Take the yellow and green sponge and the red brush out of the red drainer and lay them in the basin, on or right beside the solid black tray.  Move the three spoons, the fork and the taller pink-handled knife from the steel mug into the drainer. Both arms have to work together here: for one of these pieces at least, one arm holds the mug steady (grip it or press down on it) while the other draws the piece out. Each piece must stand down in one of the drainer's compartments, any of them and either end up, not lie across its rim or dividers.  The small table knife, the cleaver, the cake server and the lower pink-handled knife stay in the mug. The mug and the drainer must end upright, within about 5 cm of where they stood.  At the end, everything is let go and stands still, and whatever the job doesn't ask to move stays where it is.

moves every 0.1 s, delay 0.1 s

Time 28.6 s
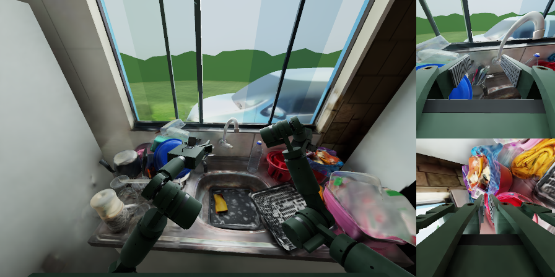C532 R624601382561563548454577457009e585609304 L494584379524527593597500475060e443625276 E500532

R485470479515494500500
R485473479514494501500
R485474480514494501500
R491486489508496501500
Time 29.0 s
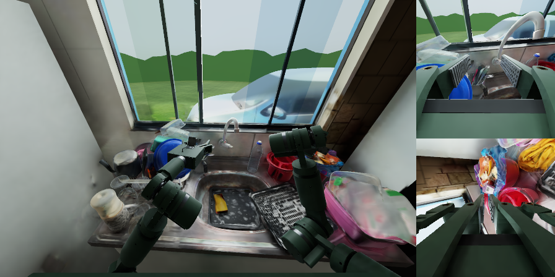C532 R618589374556552564456584469009e583613300 L494584379524527593597500475060e443625276 E500532

R498498498
hold
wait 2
R495505498e498503497
R480518495501499504500e494511488
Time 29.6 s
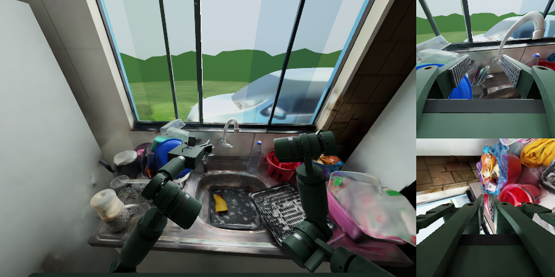C532 R616587372554550568456585472009e582616298 L494584379524527593597500475060e443625276 E500532

R463534489502498510500e489519478
R450545481502497515500e484525468
R441551474501496518500e482526461
R438551467499497519500e481524457
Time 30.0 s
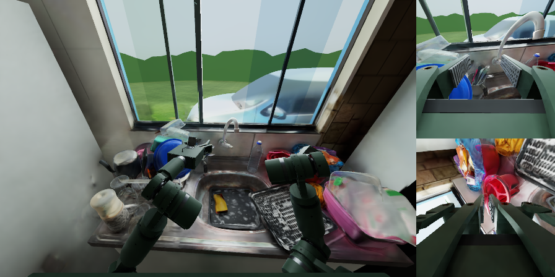C532 R598603366542557571442577473009e577624287 L494584379524527593597500475060e443625276 E500532

R441547463498498520500e481519457
R447539463497499520500e484515460
R460528469497499516500e487509469
R476515481498499509500e492505480
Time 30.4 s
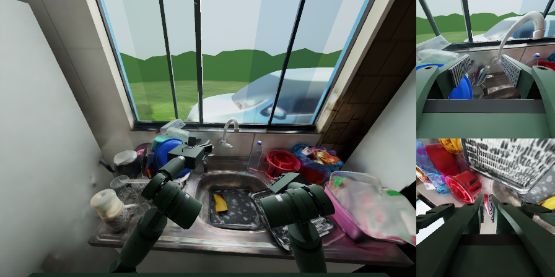C532 R574622350521568570423555470009e570632270 L494584379524527593597500475060e443625276 E500532

R492506493499500503500e497501493
hold
hold
hold
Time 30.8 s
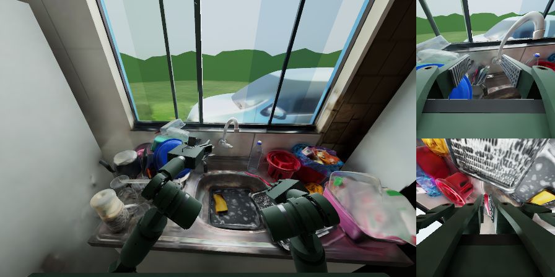C532 R570624347517570569420551469009e569633266 L494584379524527593597500475060e443625276 E500532

hold
R497501501e500500500
R491506504500501502500e502501499
R483513509500502503500e504502498
R476520511499503504500e505503498
R470528510498503506500e507504498
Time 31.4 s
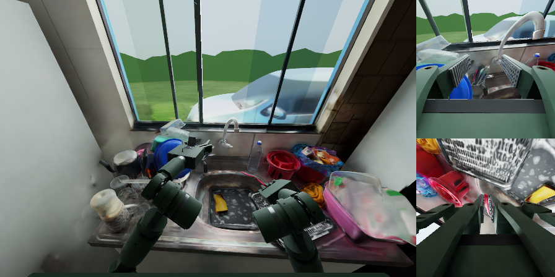C532 R564628350516571569417547471009e570634265 L494584379524527593597500475060e443625276 E500532

R467535509497504507500e508505497
R468542506496505507500e508505496
R469547502496506508500e509506495
R473549498495507508500e509505496
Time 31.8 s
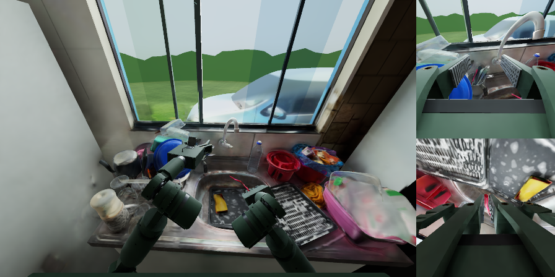C532 R547648353512576564409534476009e573636264 L494584379524527593597500475060e443625276 E500532

R478548494494506506500e507504497
R483543493494506505500e506503497
R489533493495505504500e504502498
R494519495497503503500e503502498
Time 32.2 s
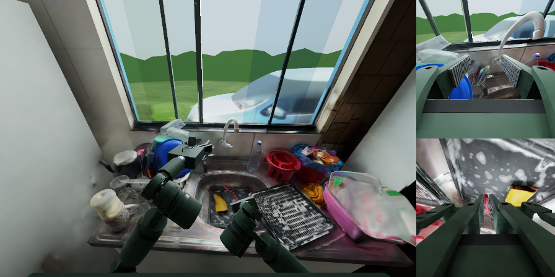C532 R539666351510582556404524482009e576637263 L494584379524527593597500475060e443625276 E500532

R498507499e501501499
R500501500
hold
hold
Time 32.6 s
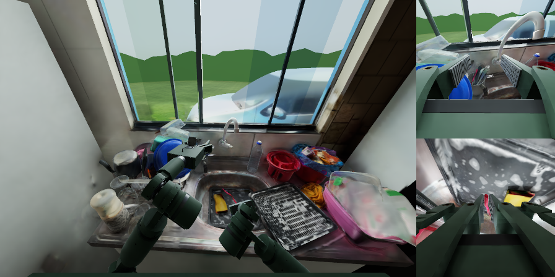C532 R539668350510583555404522483009e577638262 L494584379524527593597500475060e443625276 E500532

hold
R500504500
R500508500
R501509500
R501509501
R500510501
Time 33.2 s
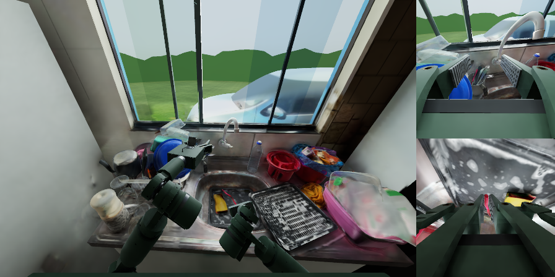C532 R539671350510583555404522483009e578638261 L494584379524527593597500475060e443625276 E500532

R500510500
R501505499500500500523
R501501499500500500523
R500500500500500500518
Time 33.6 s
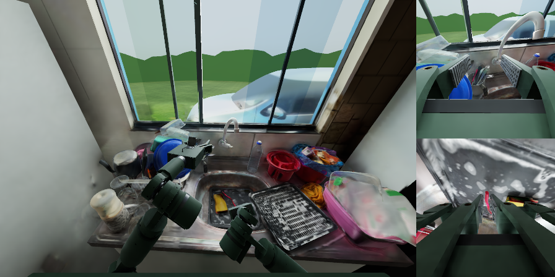C532 R539674350510583555404522483027e579639260 L494584379524527593597500475060e443625276 E500532

hold
hold
hold
hold
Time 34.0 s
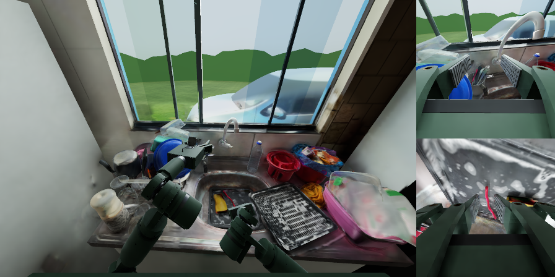C532 R539674350510583555404522483030e578639261 L494584379524527593597500475060e443625276 E500532

R500484499
R499469498
R497459506505494496500
R497454513509488493500
R497453515510487493500
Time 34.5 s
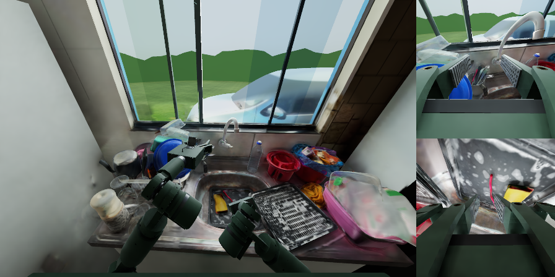C532 R538657352509579561408529476030e577636266 L494584379524527593597500475060e443625276 E500532

R497451516510487492500
R497451517510488492500
R496451517510488493500
R497452516509487492500
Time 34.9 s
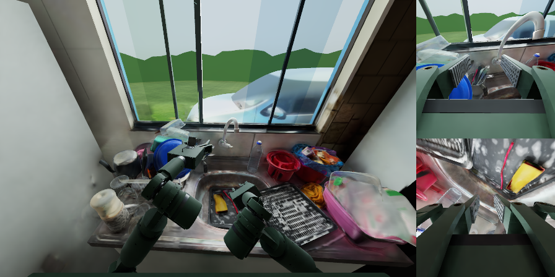C532 R537638359505569572417543465030e578633274 L494584379524527593597500475060e443625276 E500532

R497452516509487492500
R498473509506494496500
R500494502
hold
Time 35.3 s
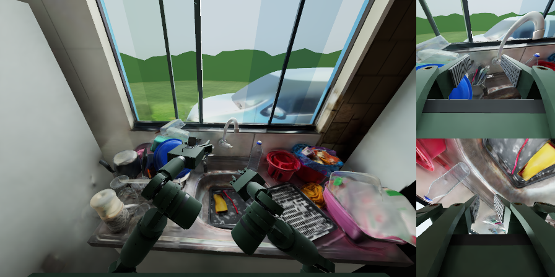C532 R536623364501561579426553460030e580629282 L494584379524527593597500475060e443625276 E500532

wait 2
L503505503499499500500e500500501
L512518509499497500500e497501502
L521534514499495500500e492504503
L524547517499495500500e489505503
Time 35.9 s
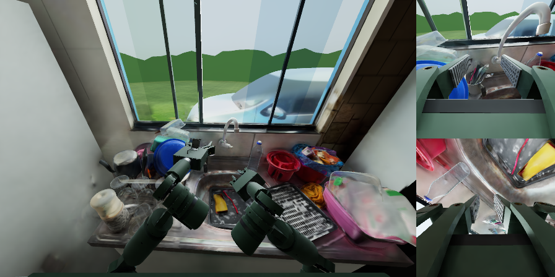C532 R536623364501561579426553460030e580629282 L499592383520529594598499479060e441626277 E500532

L522552517500496500500e489506503
L516549514500496501500e490504503
L508533508e495502502
L502511503e498501501
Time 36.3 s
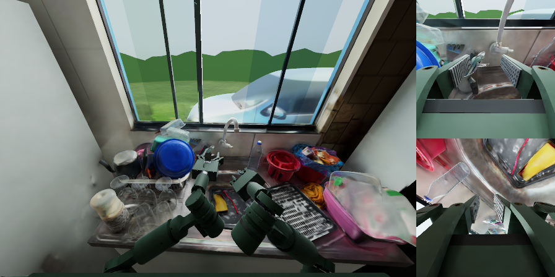C532 R536623364501561579426553460030e580629282 L506611389515529595599499484060e438628278 E500532

hold
hold
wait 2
L500508499498498500500e502499500
L498526498496494500500e504498500
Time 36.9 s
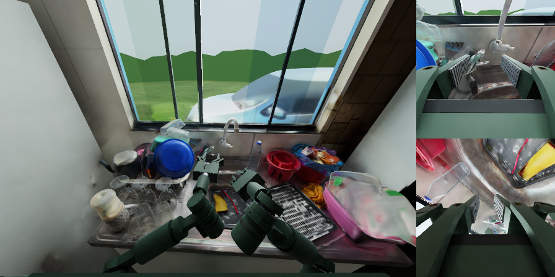C532 R536623364501561579426553460030e580629282 L506614389514530594599499486060e438628278 E500532

L493543496496489500500e504498500
L487551495496486501500e504498500
L484547494498486501500e505497500
L484535494501488501500e504498499
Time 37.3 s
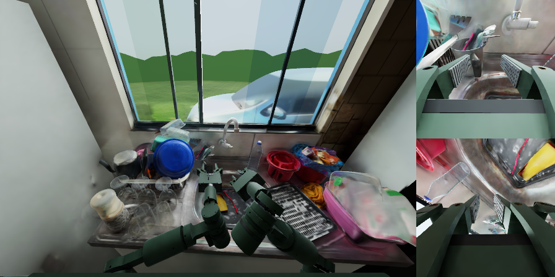C532 R536623364501561579426553460030e580629282 L501634386495535593600499506060e439627278 E500532

L489520496501493501500e503498499
L496506498e501499500
hold
hold
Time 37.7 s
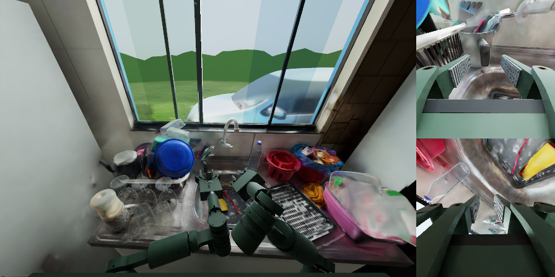C532 R536623364501561579426553460030e580629282 L498639385489534593599500512060e440626278 E500532

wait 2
L499504510e501497504
L496510527e500493510
L495510529e500492511
L497504513e500496506
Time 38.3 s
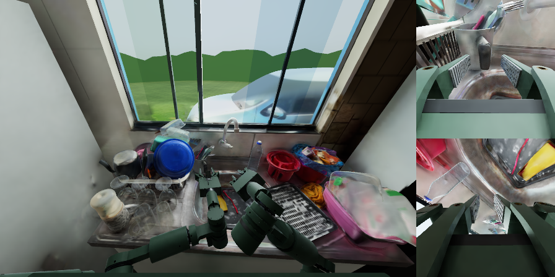C532 R536623364501561579426553460030e580629282 L497642392489534593599500512060e440625280 E500532

L499500502
hold
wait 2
R500500500499489487500 L500500500500500500495
R500500500499479473500 L500500500500500500495
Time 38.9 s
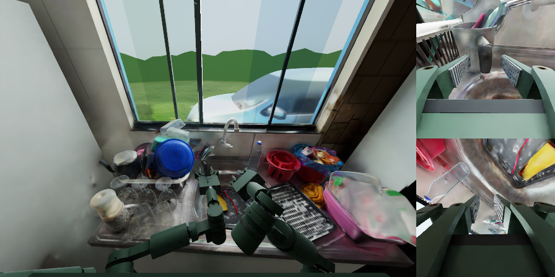C532 R536624363500562579434559454030e581628284 L496643394488534593599500512059e440624281 E500532

R501499501500478471500 L500500500500500500493
R501499501500479472500 L500500500500500500493e507503489
R500499501500479472500 L500500500500500500493e508503487
R500499501500478472500 L500502499499500500493
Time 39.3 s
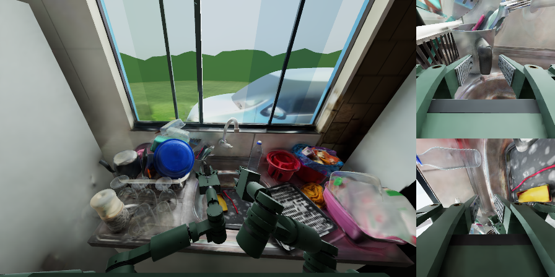C532 R536624363501562579486578439030e587623292 L496643394488534593599500512048e441625279 E500532

R501499501500478471500 L500499500500500500493
R501499501500478471500 L500499500500500500493
R500498501500477471500 L500500501500500500493
R501499500500477470500 L500500500500500500493
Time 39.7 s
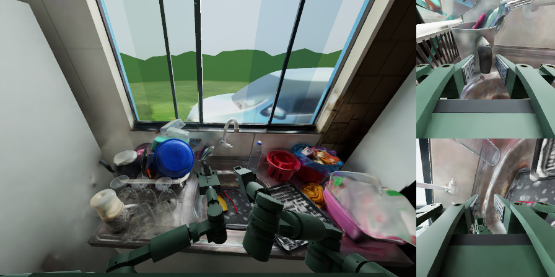C532 R536624363501562579536573442030e593617299 L496643394489534593599500512039e441625278 E500532

R501499500500478471500 L500500500500500500493e505502492
R501499501500479472500 L500500500500500500493e505501492
R501499501500489485500e502497502 L500501499500500500493
Re497507495 L500500500500500500493
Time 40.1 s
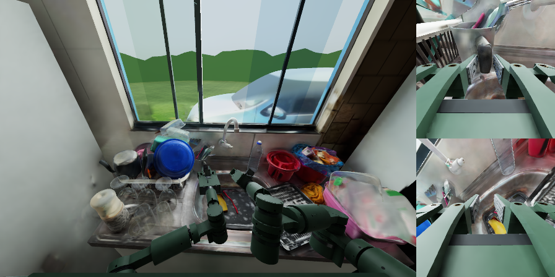C532 R536623364502561579579548461030e597610305 L497643394489534593599500512027e442625276 E500532

L499500501500500500493
L500499501500500500493
L500500500500500500493
L500500500500500500495
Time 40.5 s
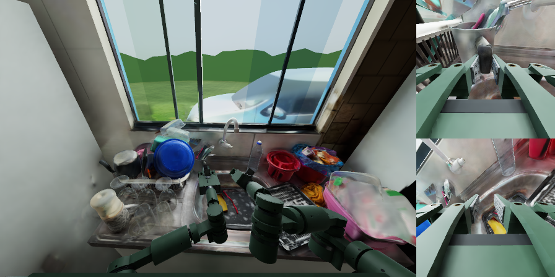C532 R536624364502561579579548461030e596611304 L496643395489534593599500512023e442625276 E500532

L500500500500500500495
L500500500500500500506
R497501502499498501500e502502499
R491505507497494503500e506506496
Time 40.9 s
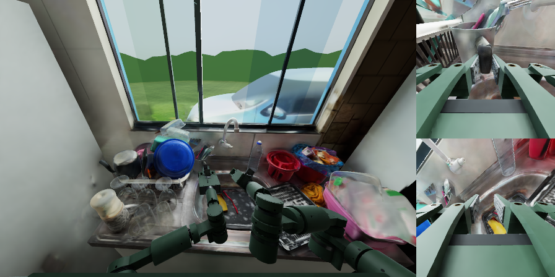C532 R535624364500562579579548462030e597612303 L496643394489534593599500512023e443625276 E500532

R486508512495490505500e511511493
R483506517494486507500e514515490
R485501523496485509500e515517487
R490495526499486511500e516518485
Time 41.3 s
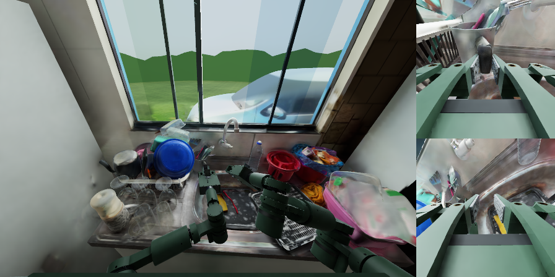C532 R527625372477566572580555476030e603617299 L496643394489534593599500512023e443625276 E500532

R497490528501488512500e516517484
R504487527503492511500e514515485
R509487523504495508500e511511488
R507492514503497505500e507507492
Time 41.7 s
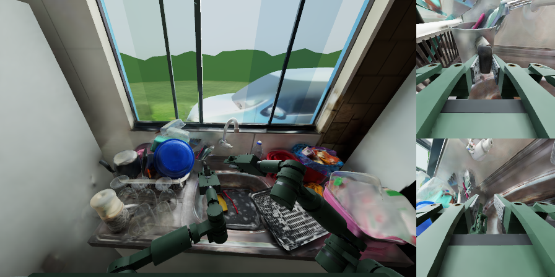C532 R527620382458558570574567489030e608623294 L496643394489534593599500512023e443625276 E500532

R504498505e503503496
hold
hold
hold
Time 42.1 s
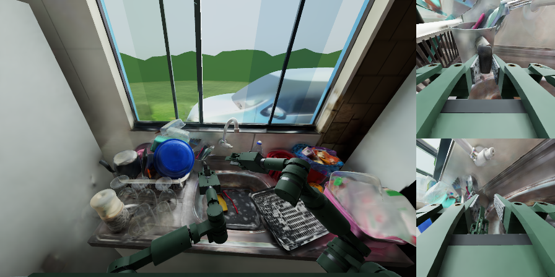C532 R528619384455556570572569491030e609625292 L496643394489534593599500512023e443625276 E500532

hold
R496501501500498500500e499501499
R487502507501495502500e496503497
R478503513502491506500e493507494
R474505518503489509500e491509491
R476504524504490512500e489509490
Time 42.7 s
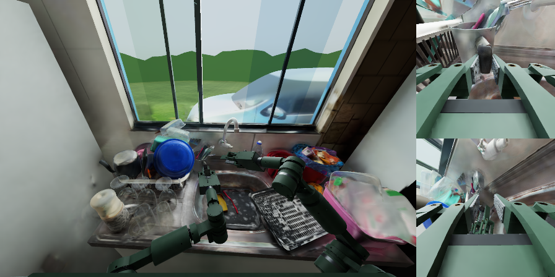C532 R520620390442548565566575503031e606627290 L496643394489534593599500512023e443625276 E500532

R481502527505493513500e487509490
R488502528505496513500e487509490
R496504527505499512500e489508491
R502504522504501510500e492507491
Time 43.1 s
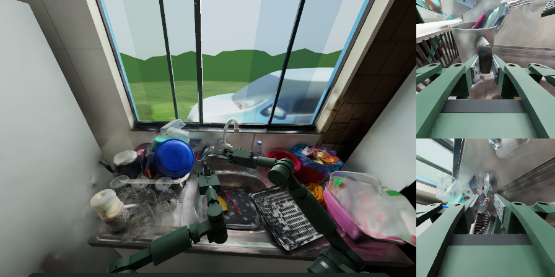C532 R514620403429529564549586515031e602630286 L496643394489534593599500512023e443625276 E500532

R503505513502501506500e495504495
R501502505e498502498
hold
hold
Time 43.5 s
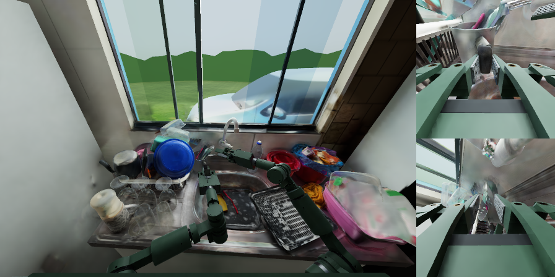C532 R515621406428524565545588517031e600632284 L496643394489534593599500512023e443625276 E500532

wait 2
R496501503
R492502507
R490502508
R490503508
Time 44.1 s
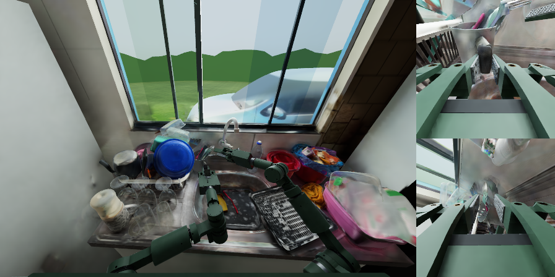C532 R512622408428524565545588516031e598631286 L496643394489534593599500512023e443625276 E500532

R491503508
R491502508
R491502508
R491503508500501499500
